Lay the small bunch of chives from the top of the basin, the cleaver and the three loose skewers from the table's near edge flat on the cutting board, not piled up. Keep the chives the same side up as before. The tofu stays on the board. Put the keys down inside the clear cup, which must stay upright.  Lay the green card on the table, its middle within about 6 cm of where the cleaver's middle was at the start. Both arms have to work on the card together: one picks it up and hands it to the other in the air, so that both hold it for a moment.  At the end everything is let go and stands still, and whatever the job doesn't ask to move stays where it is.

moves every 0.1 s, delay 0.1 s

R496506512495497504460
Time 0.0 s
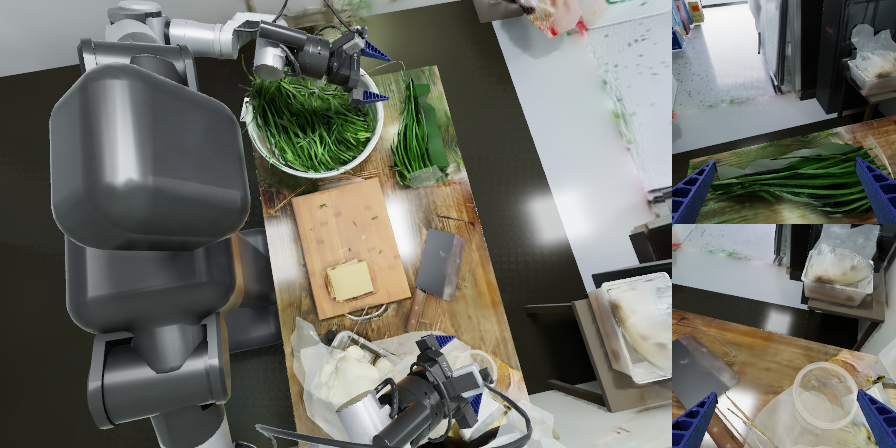C577 R570700231574557534544496411104e463673182 L535703391596529496496501400104e402669391

R491512523489495507460
R490512530487493508465
R489511532487492508484
R490511530487493507494
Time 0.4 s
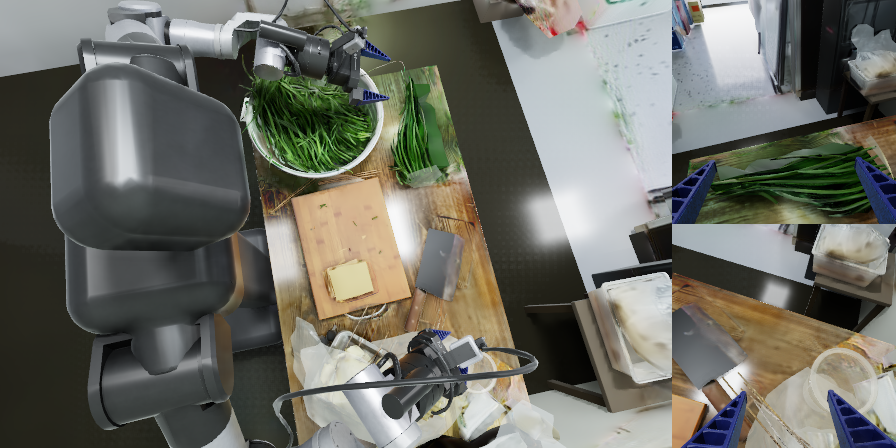C577 R567705239565570529551488415059e473672184 L535703391596529496496501400104e402669391

R490512531487493508500
R490512531487493508500
R491513528487494508500
R491514528487494509500
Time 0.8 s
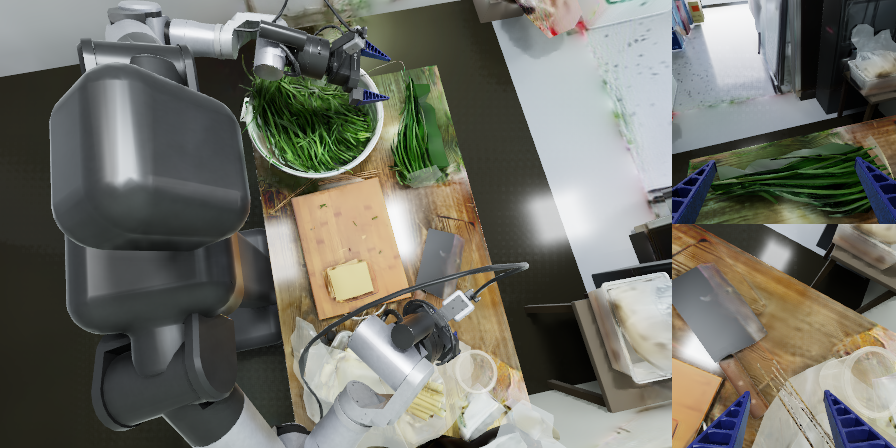C577 R562710252554582520561479423055e488671192 L535703391596529496496501400104e402669391

R491514527487494509500
R492516525487493509500e534488530
R493518523486493509500e533484530
R495519516485494509500
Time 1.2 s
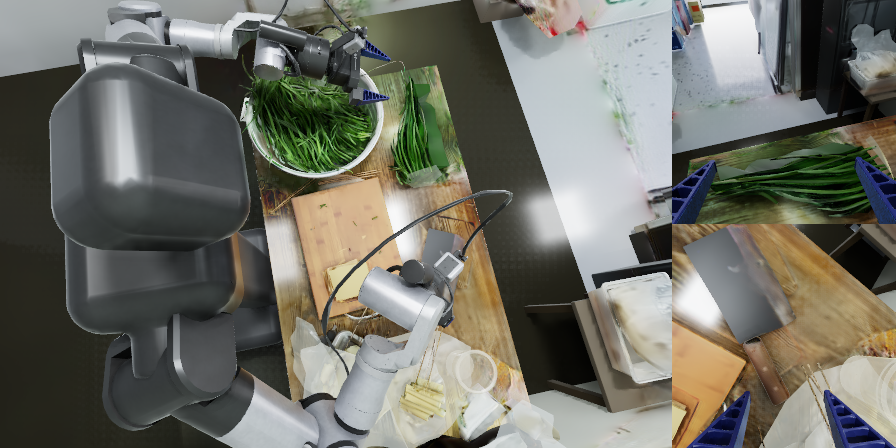C577 R558717263542591509571474434055e501669206 L535703391596529496496501400104e402669391

R495520515485494510500
R497522509485494510500
R498523505486494509500e519483530
R500525499485494510500e518481528
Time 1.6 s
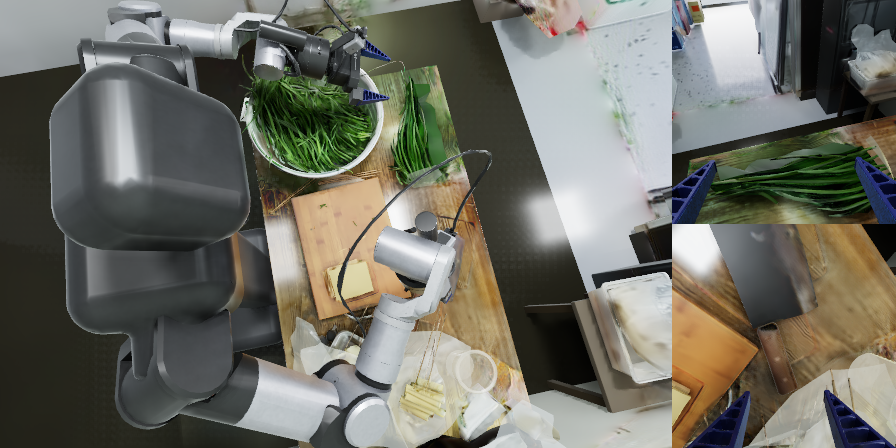C577 R555725269529596493581472448055e510666221 L535703391596529496496501400104e402669391

R504525494484494509500
R503524494486495508500
R503521493489496507500
R504516494491497506500e505491523
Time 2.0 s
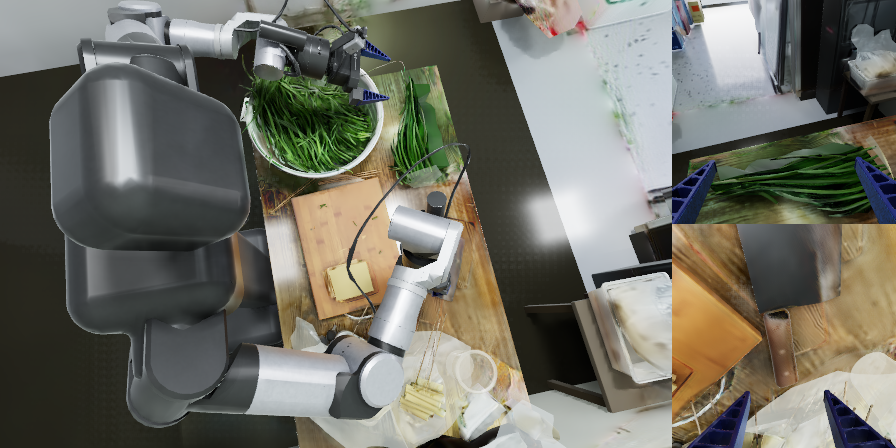C577 R555734268519595477588473460055e514662232 L535703391596529496496501400104e402669391

R502509496495499503500e505489513
R504506495495499501500
R502508495495498503500
R501509497495498503500
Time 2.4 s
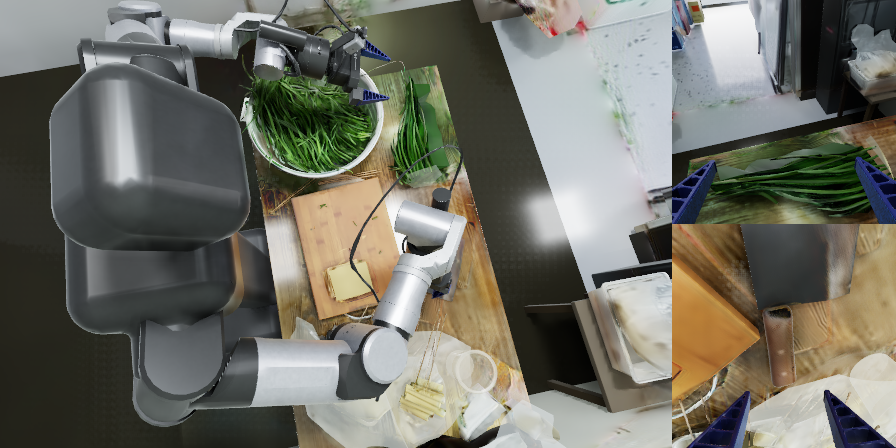C577 R556739267515594469590475466055e515659239 L535703391596529496496501400104e402669391

R502507497496499502500
R502507497496499502500
R503506496496499502500e500494514
R502506497496499502500e500494515
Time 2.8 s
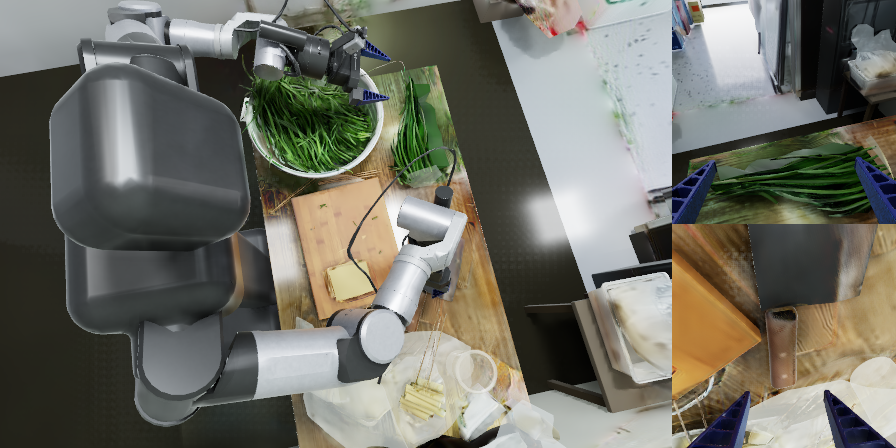C577 R556743266511592463593477470055e514659246 L535703391596529496496501400104e402669391

R504502496497499501500
R501501498
hold
hold
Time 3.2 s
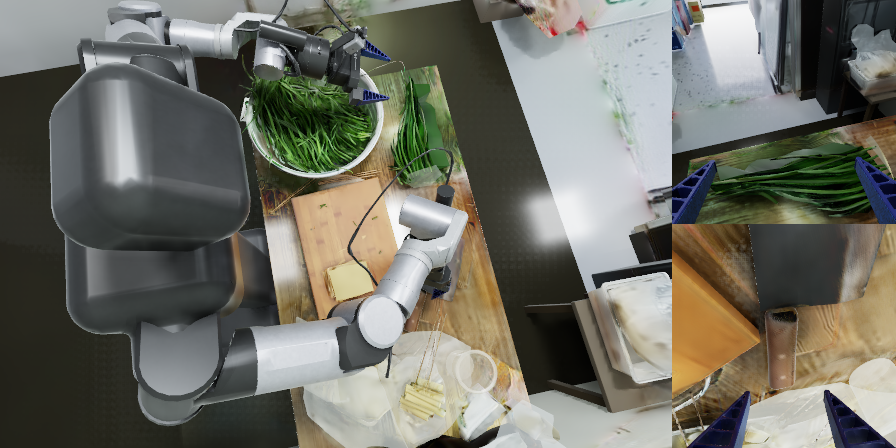C577 R557744266510591461593478472055e514658250 L535703391596529496496501400104e402669391

hold
R502513493500500500489
R503524488500500500489
R500518489499501500494
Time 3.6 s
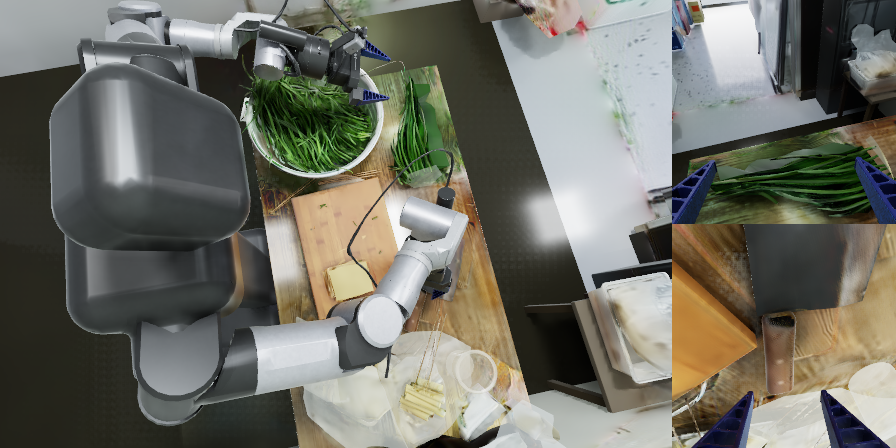C577 R558747264511592461593477472048e513659250 L535703391596529496496501400104e402669391

R500515491
R501517492
R499518490
R500512493
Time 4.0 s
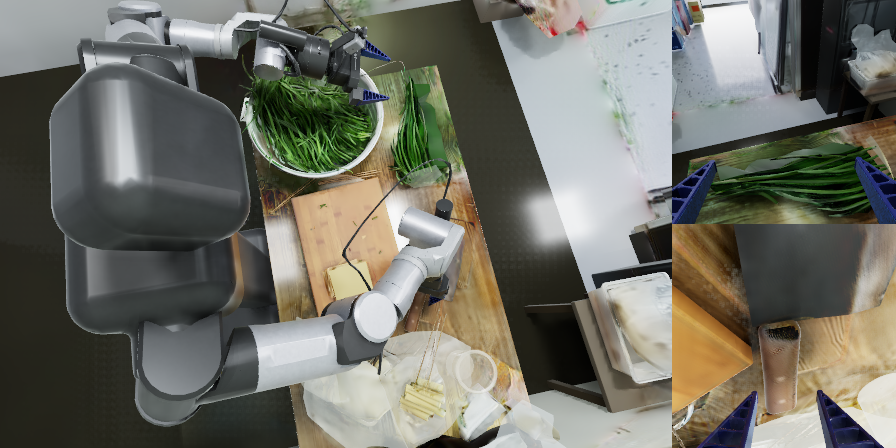C577 R558754261511592461593477472045e511662251 L535703391596529496496501400104e402669391

R499510495
R499509495
R499509495
R499507496
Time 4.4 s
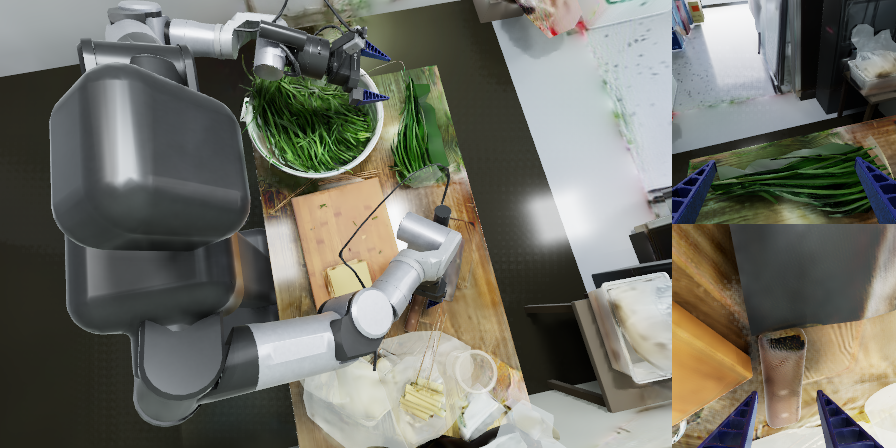C577 R558758260510591461593477472045e510664252 L535703391596529496496501400104e402669391

R499507496
R499507496
R499507495
R499505497
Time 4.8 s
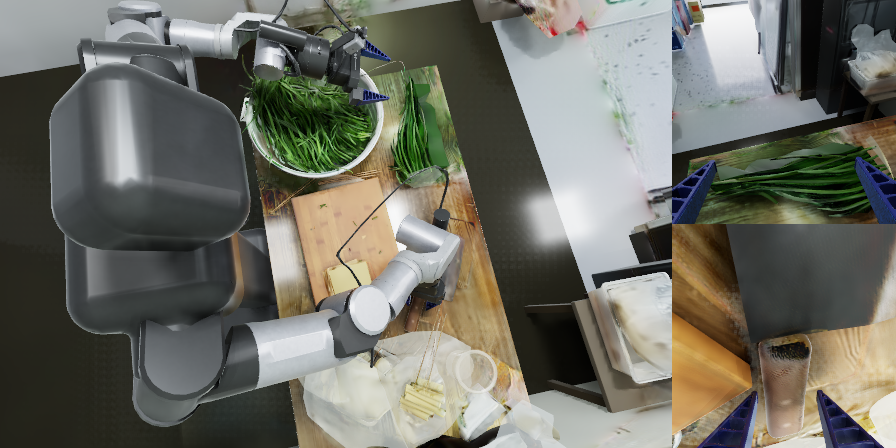C577 R558761258510591461593477472045e509665253 L535703391596529496496501400104e402669391

R499502498
hold
hold
hold
R500500499500500500460
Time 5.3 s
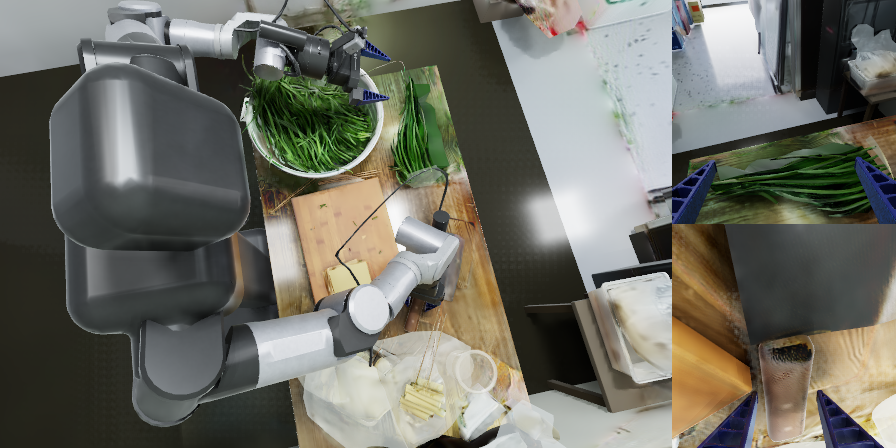C577 R557762258510591461593477471045e509665253 L535703391596529496496501400104e402669391

R500500500500500500460
R500500501500499500469
R499500501500499500469
R499500501500500500469
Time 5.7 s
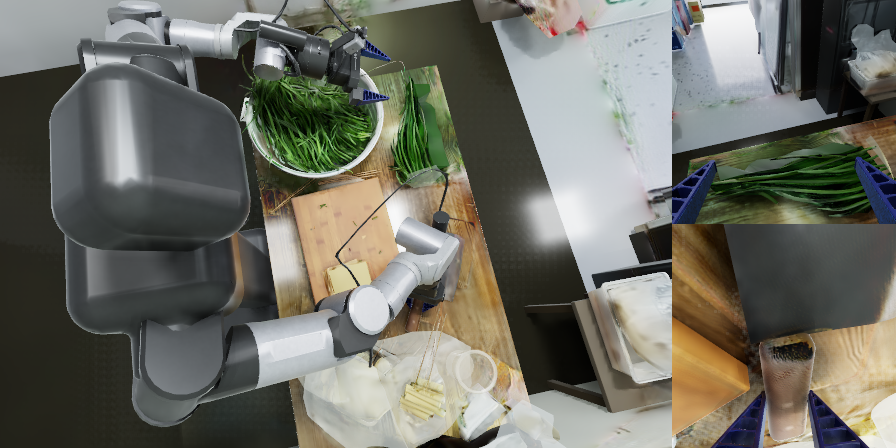C577 R558762257511591461593477472032e509665253 L535703391596529496496501400104e402669391

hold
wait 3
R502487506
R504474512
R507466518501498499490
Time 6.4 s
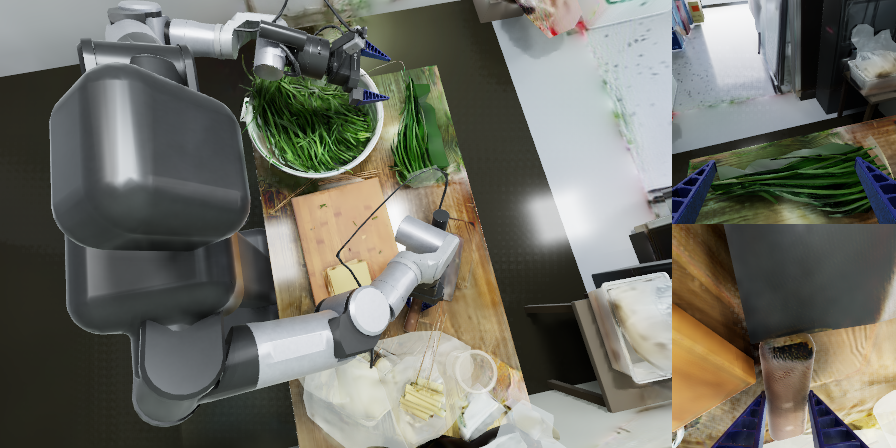C577 R557759258510591460593478471028e510664252 L535703391596529496496501400104e402669391

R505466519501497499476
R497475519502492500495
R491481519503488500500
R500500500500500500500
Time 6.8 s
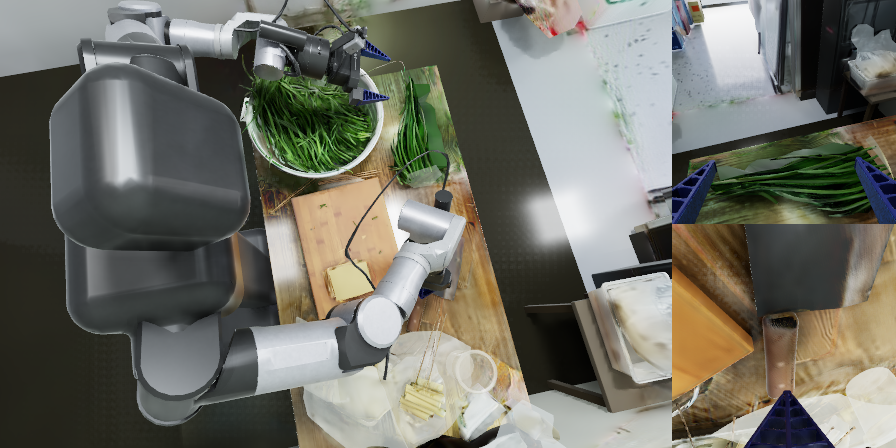C577 R558748264512591461594477475000e513659249 L535703391596529496496501400104e402669391

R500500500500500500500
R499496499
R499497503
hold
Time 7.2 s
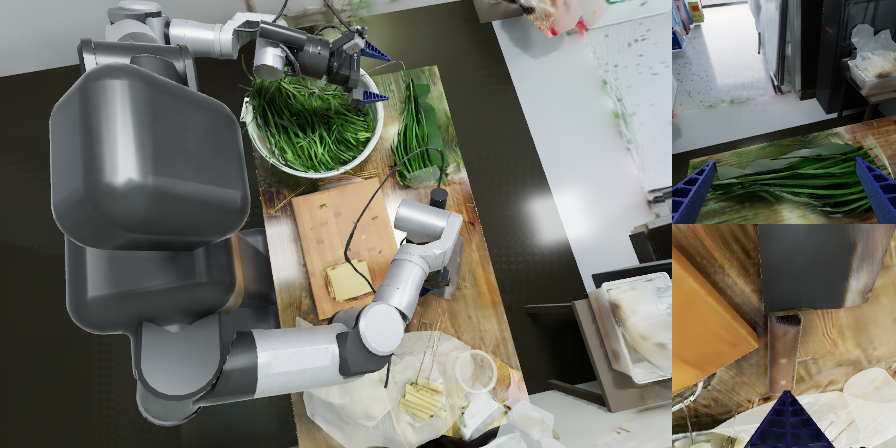C577 R557746265513592463595477479000e514659247 L535703391596529496496501400104e402669391

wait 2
R503506504505500502540
R506513507510500503540
R509516503512502503531
R509517502512502504512
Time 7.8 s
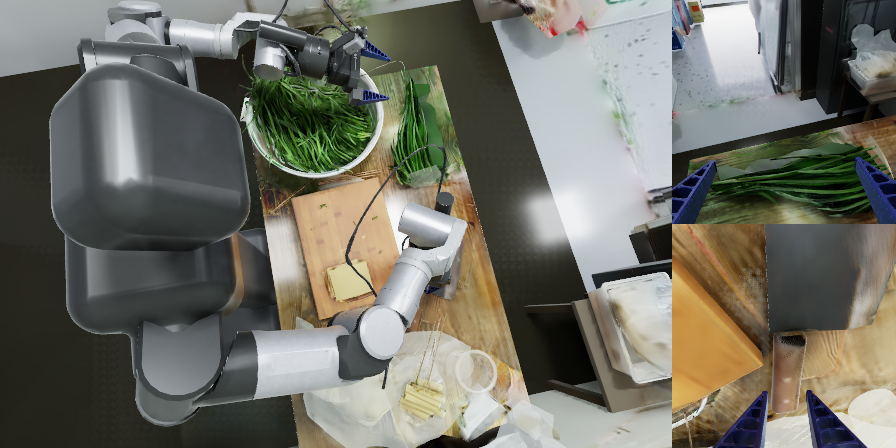C577 R558749269511595472596483478035e514659246 L535703391596529496496501400104e402669391

R510517503511502504500
R510516503511502504500
R505515500507502502500
R501513495
